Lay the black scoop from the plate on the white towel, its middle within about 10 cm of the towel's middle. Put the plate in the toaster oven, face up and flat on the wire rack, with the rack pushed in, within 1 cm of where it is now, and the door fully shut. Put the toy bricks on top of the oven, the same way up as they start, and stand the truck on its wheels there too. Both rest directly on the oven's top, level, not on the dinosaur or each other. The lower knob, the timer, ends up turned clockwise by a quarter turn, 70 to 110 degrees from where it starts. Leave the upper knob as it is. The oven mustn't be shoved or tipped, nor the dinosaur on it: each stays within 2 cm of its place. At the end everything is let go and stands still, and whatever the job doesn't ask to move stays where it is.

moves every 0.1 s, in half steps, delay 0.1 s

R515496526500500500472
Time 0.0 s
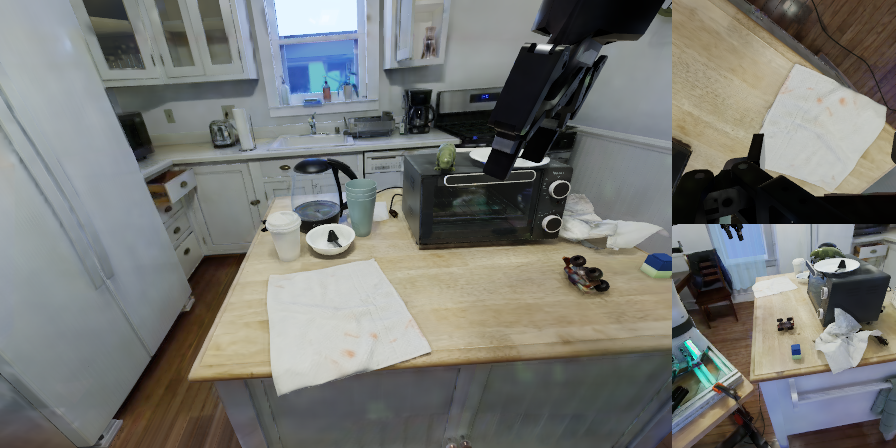C527 R544526318483598512424495436089e652440243

R530492551500498498472
R532492553500498498474
R542488568500498498483
R545486575500496496493
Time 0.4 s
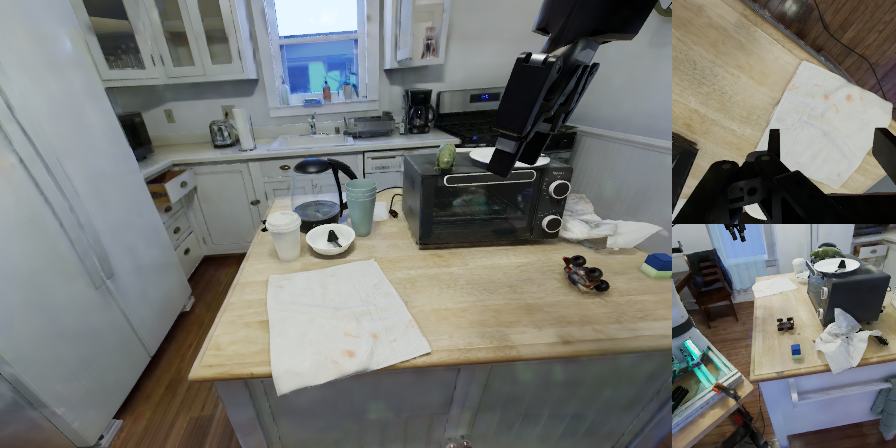C527 R547525324483598512423494436060e652440244

R550482585
R541482572
R543482574499496494500
R545482575499496494500
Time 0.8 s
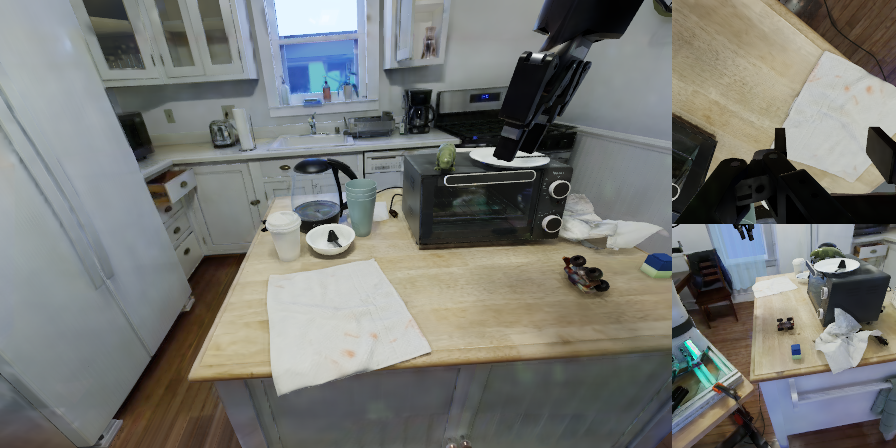C527 R553524334483598512423494436061e651439246

R550480583499496494500
R542482572497496494500
R545482573497496494500
R545484577497496494500
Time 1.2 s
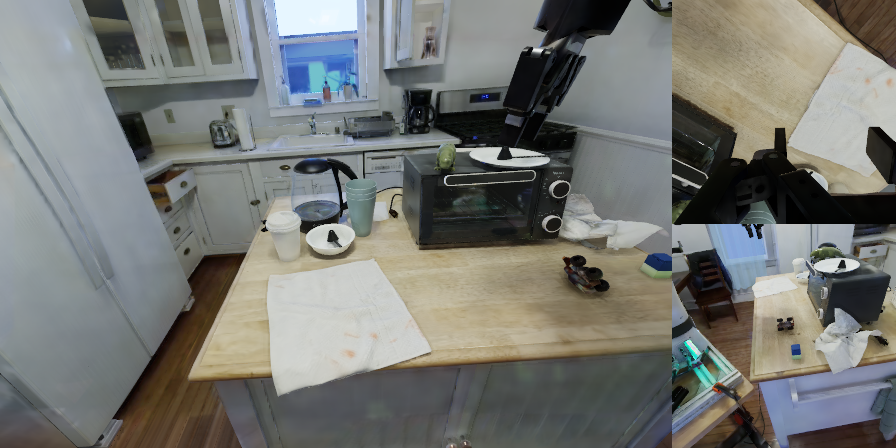C527 R560522344483598512424495436061e650439249

R550482585499494494500
R542484572499496494500
R545484573499496494500
R547484577499496494500
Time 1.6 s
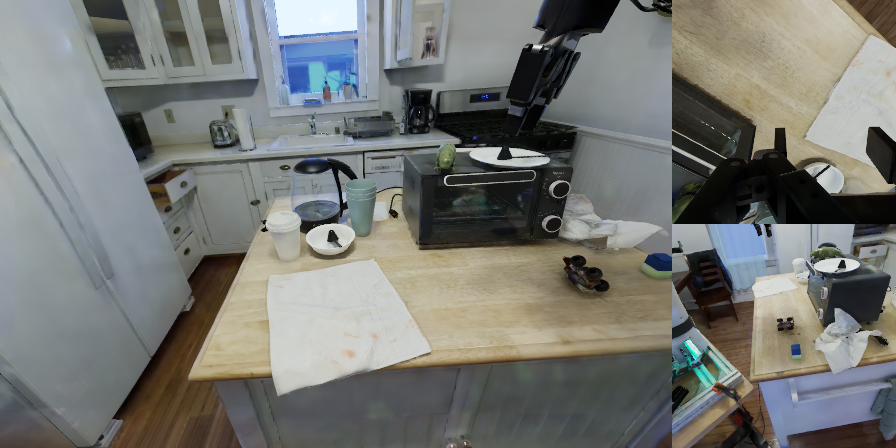C527 R566521355484598512424495435061e648438252

R552482585499494494500
R545484573497496494500
R547486575497496494500
R547486579497494494500
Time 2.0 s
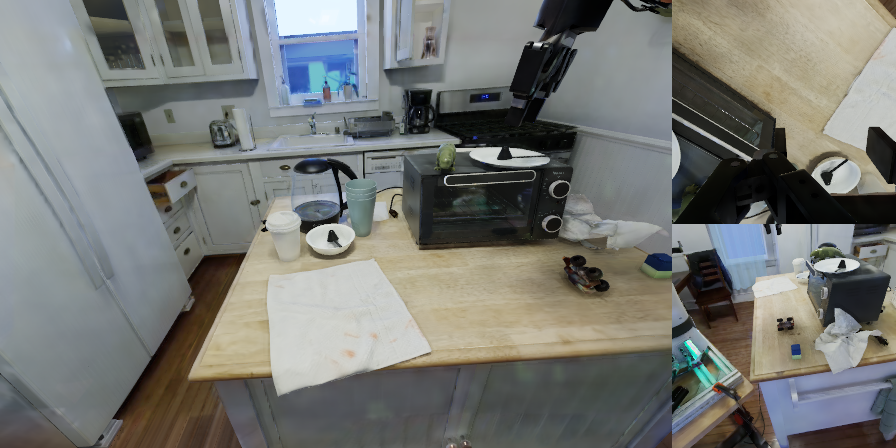C527 R572520365484598512424495435061e646437257

R552486587499494494500
R545486573499496494500
R547486575499496494500
R549486577499494492500
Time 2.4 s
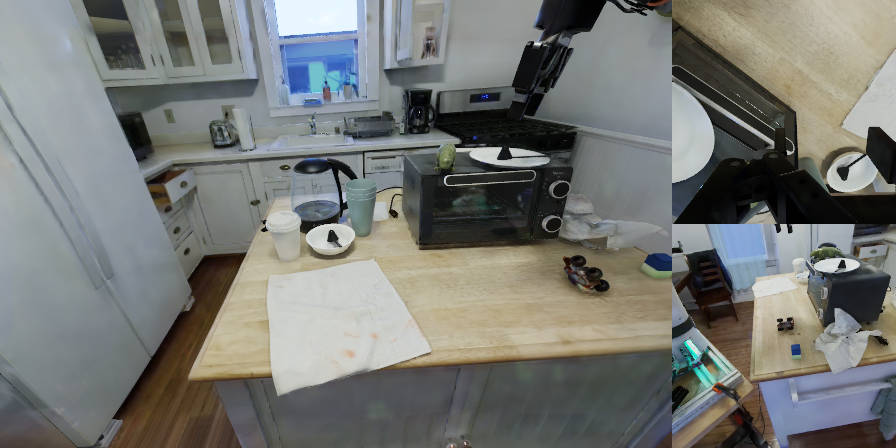C527 R579519375484598512425496434061e644437262

R554484584499494492500
R547486573497494494500
R547486577497494494500
R547486579497494494500
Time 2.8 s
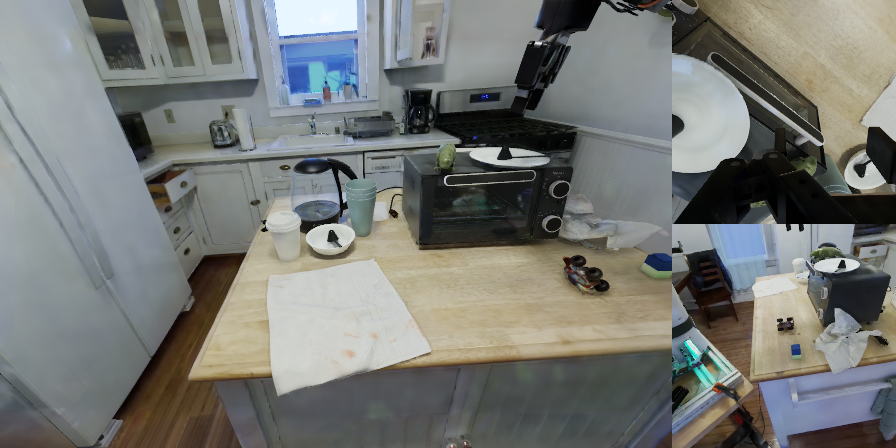C527 R586518385486598512426498433061e641437268

R550482587497494494500
R542484572498494496500
R543486576496494496500
R541486578496494498500
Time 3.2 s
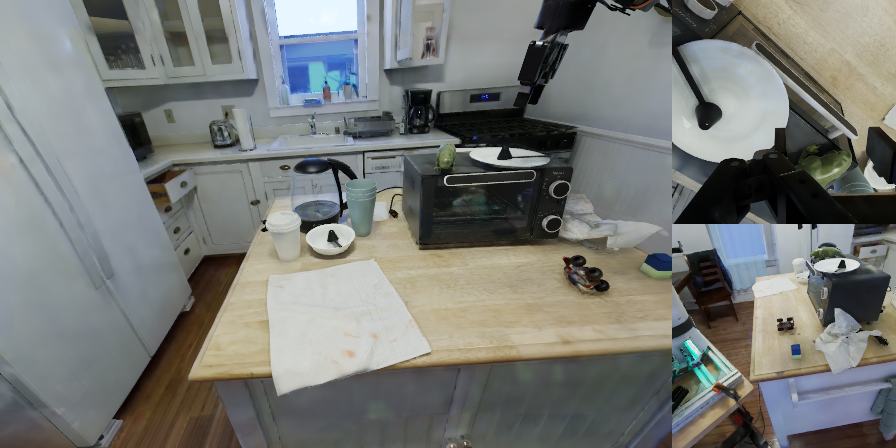C527 R593517395489599512427500432061e638438274

R544484586496494498500
R535486573496494498500
R535492576496494498500
R535498580494492499500
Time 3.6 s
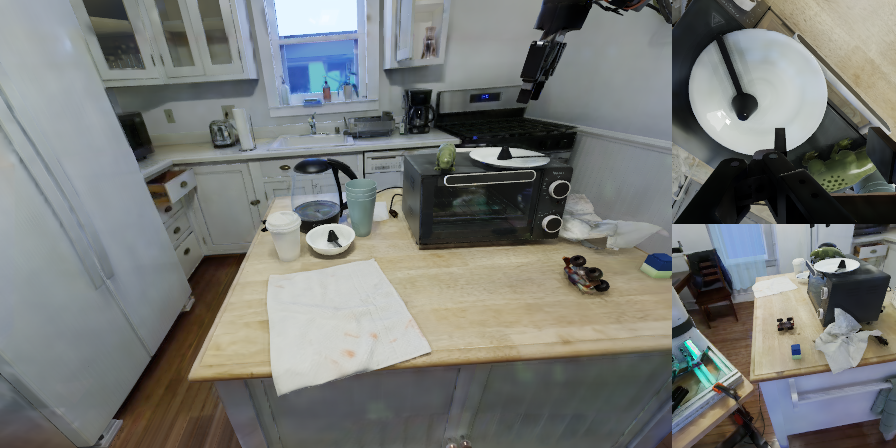C527 R600516406490599512428501430061e635440282

R538500584494492499500
R533500575494492501500
R523512564496492500500
R514518551496492500500
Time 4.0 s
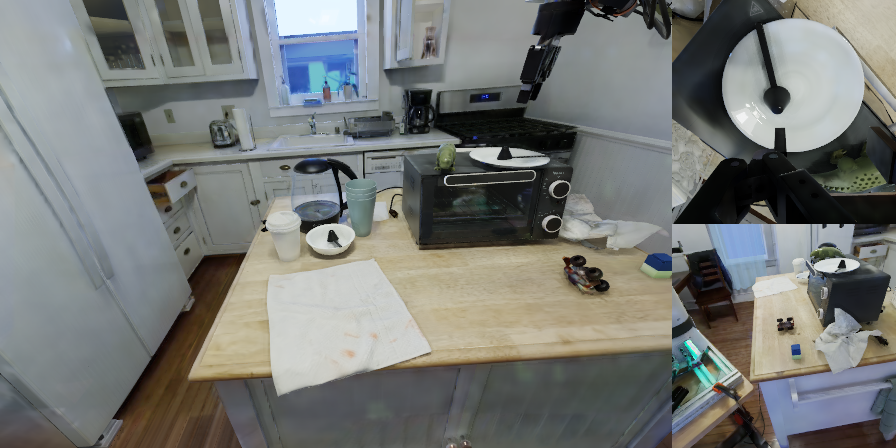C527 R605518415491599510430501429061e632443290

R509522539496492500500
R506520532496494500500
R505514528496494500500
R505510524
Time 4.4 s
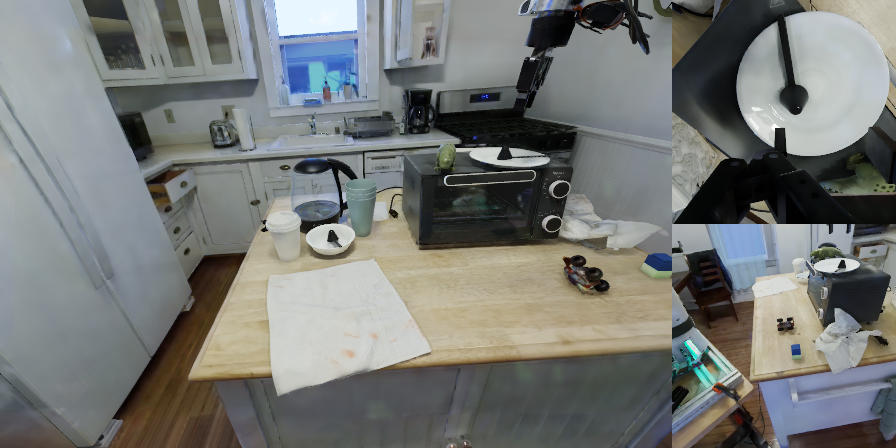C527 R607522420492599509432501427061e631445295

R505506522
R504506520
R504504520
R504504520500496502500
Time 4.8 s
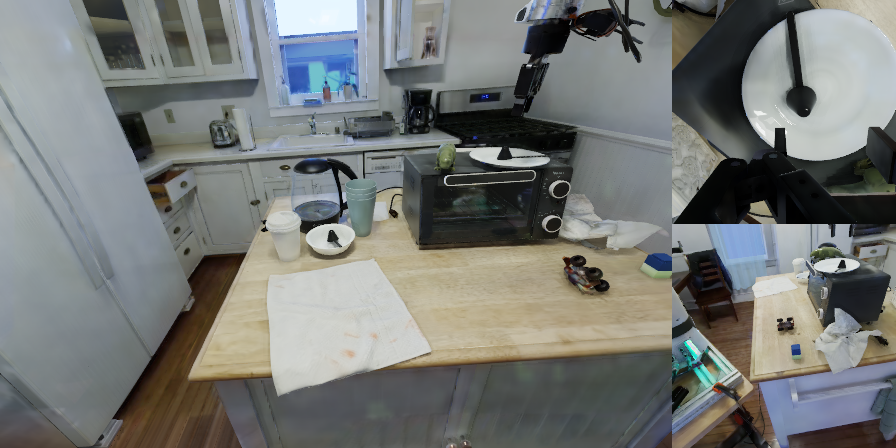C527 R607525421493599508432501426061e630446298

R502500518
R502496516
R500494514
R502492514
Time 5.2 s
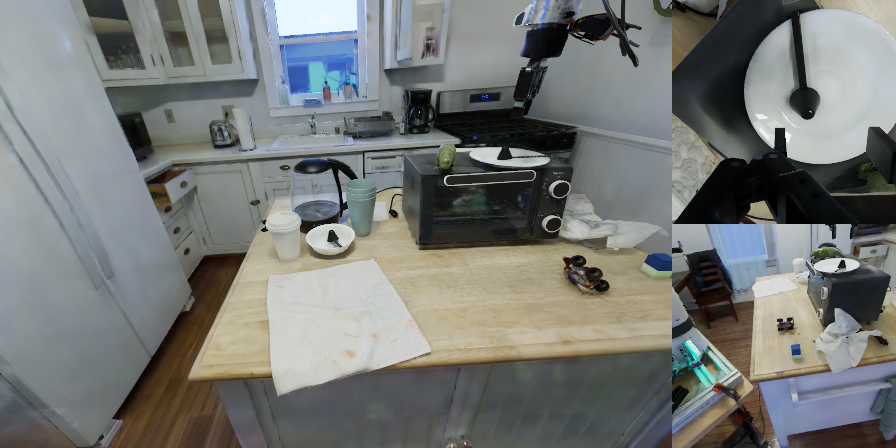C527 R608526422493599507433501426061e629447299

R501492512
R501492512
R501492510
R499496508
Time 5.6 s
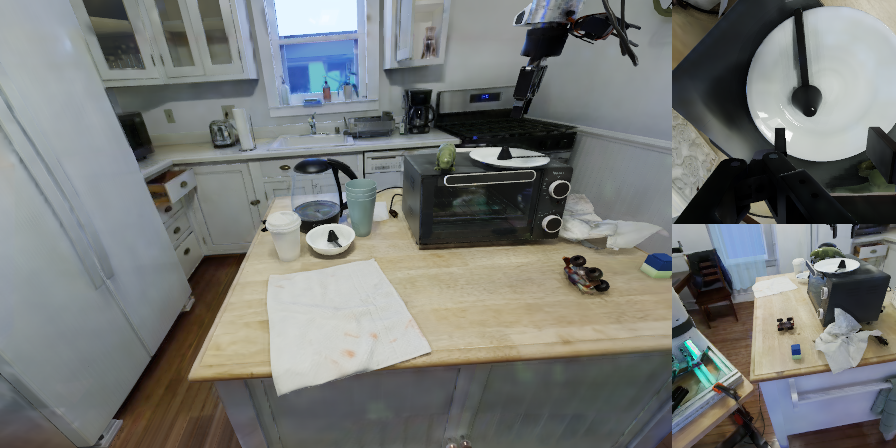C527 R608525423492599508433501426061e629447299

R498498504
hold
hold
R500500496
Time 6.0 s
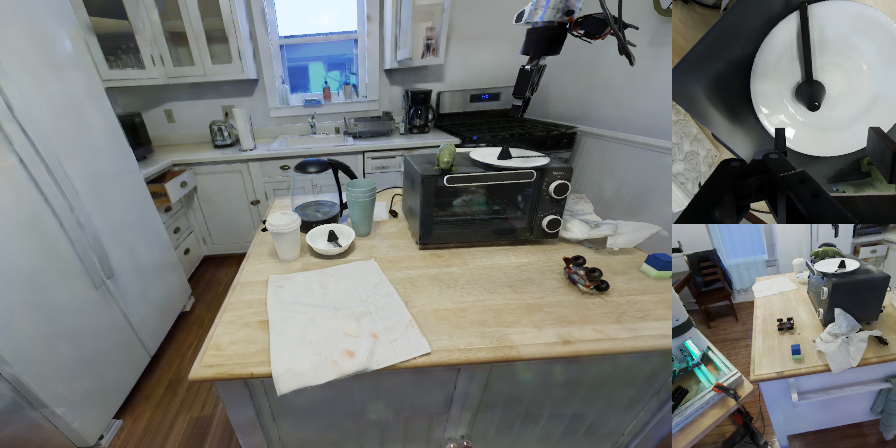C527 R608525424492599509434501425061e629447300

R500500496
R499498494
R500498496
R500498496
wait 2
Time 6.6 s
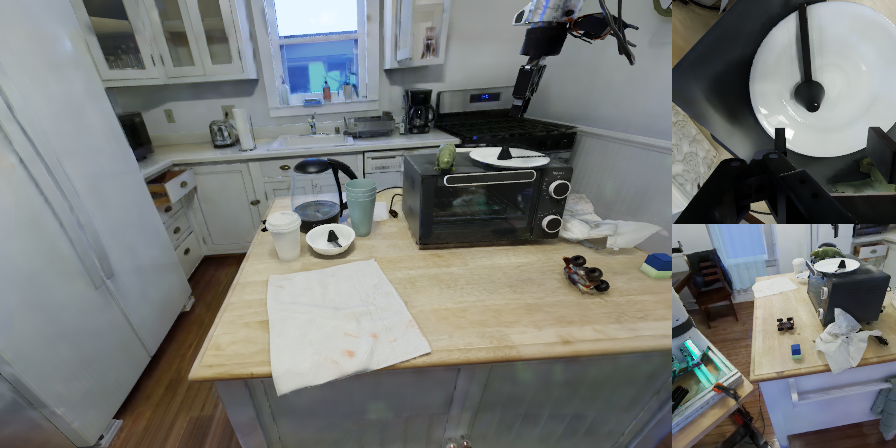C527 R608525424492599508434500425061e629448300

hold
R500524500
R500550502
R498578504
R497592506
R495584509
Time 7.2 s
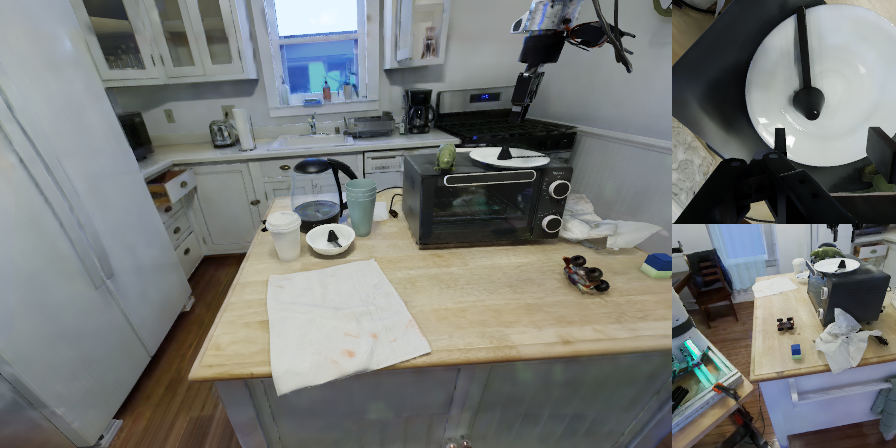C527 R608532424492599506433499425061e628449301

R493572509
R493558507
R491548507
R493538505
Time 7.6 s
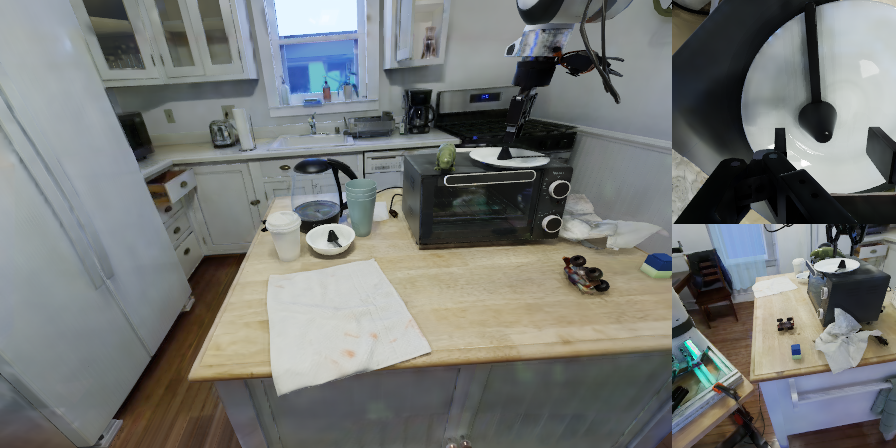C527 R608541424492600505433499426061e627450304

R493532505
R493528505
R493528505
R493528505
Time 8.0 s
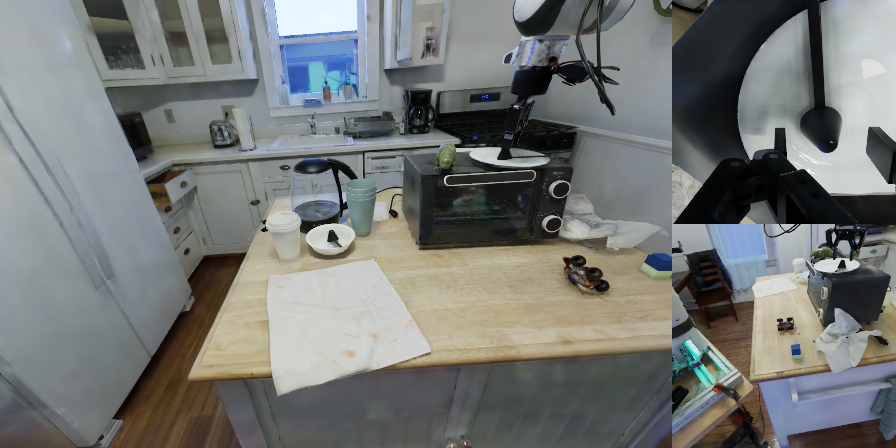C527 R607545425492600506433499426061e627451305

R493528505
R493526505
R494524505
R494518503
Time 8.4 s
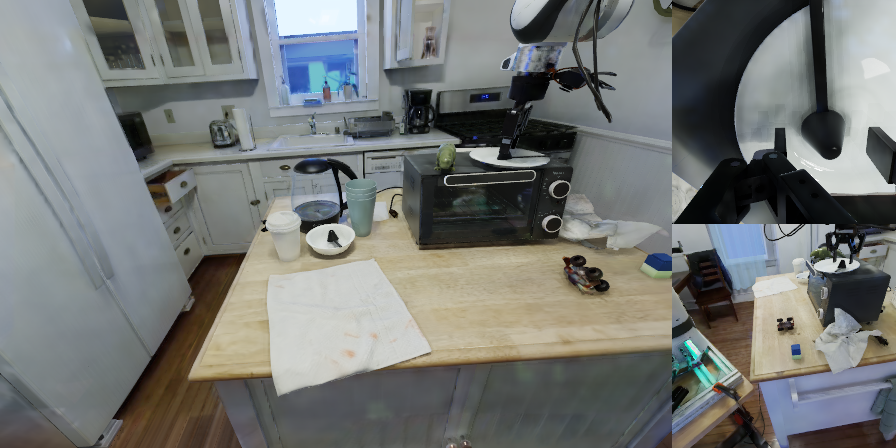C527 R607547425492600506433499426061e626452306

R494514503
R494510503504498502460
R494508503504498502460
R496508502504500502460
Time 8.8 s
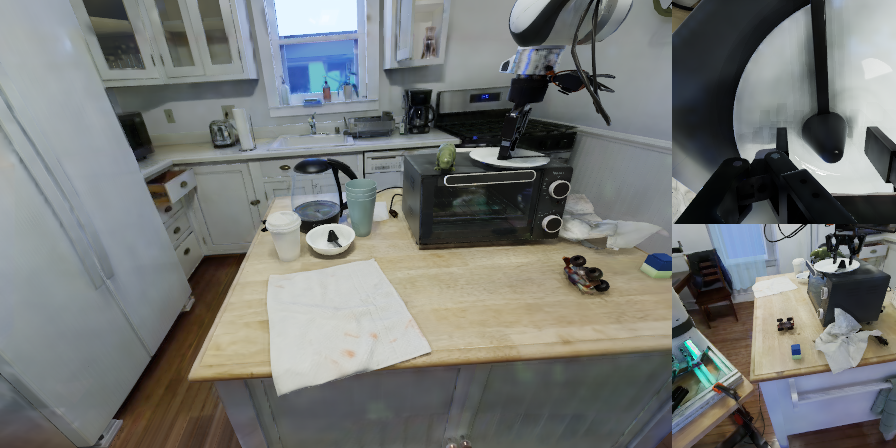C527 R607548425492600506433499425049e626452306

R496508502504500502460
R496508502504500502460
R498506500502500502469
R500506498502500502472
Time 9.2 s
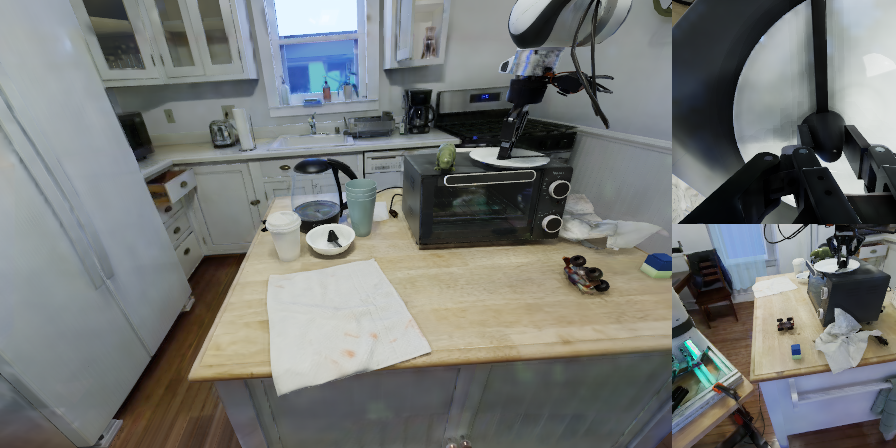C527 R606548426492599507433500425029e626452306

R502506496500500502472
R501506494500500500472
R501506494
R501506494
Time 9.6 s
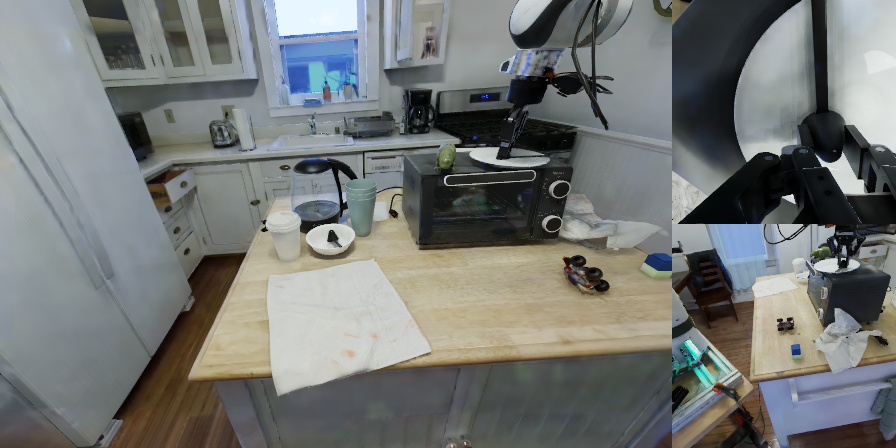C527 R606548426491599508433500425029e627451305

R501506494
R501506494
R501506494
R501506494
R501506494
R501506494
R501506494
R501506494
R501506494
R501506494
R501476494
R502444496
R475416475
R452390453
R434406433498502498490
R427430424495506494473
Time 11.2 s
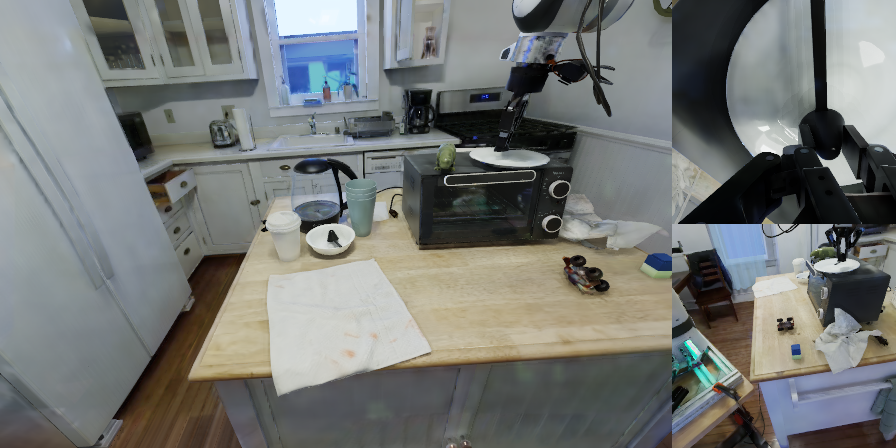C527 R600538424488599509434500424021e627449302

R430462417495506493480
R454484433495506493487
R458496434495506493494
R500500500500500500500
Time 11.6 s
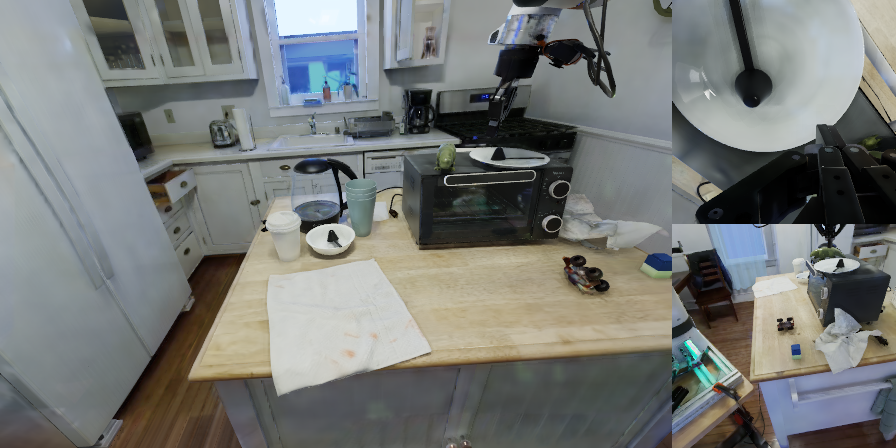C527 R588534415488599508434498425000e627446296

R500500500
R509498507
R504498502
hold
